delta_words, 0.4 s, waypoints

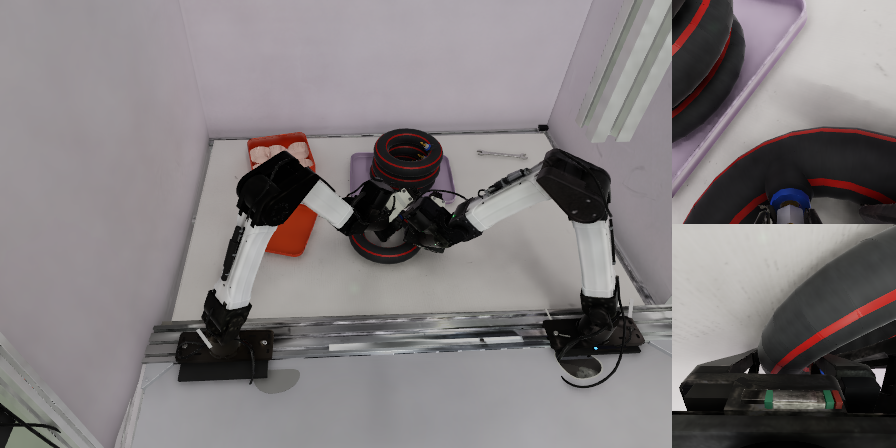R 209 914 874, -17 70 69, -93 -34 11, 45. L 156 891 907, 53 58 61, 54 33 -78, 11. Camera 939, 0 71 71, 100 0 0

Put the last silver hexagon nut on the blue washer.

R right 0 tipaway 0 close 11 L left 1 up 2 near 1 tipnear 18 ccw 19 tipright 21 open 20
